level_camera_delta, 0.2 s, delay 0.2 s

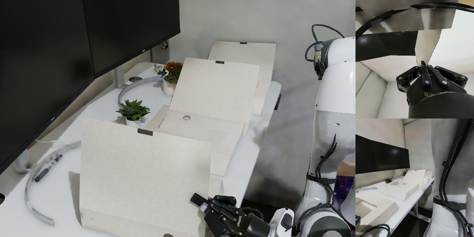R 48 578 650, -85 -43 32, -32 -8 -95, 2. Camera 745, 0 50 87, 100 -1 0

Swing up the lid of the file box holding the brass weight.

R496499497499500501498
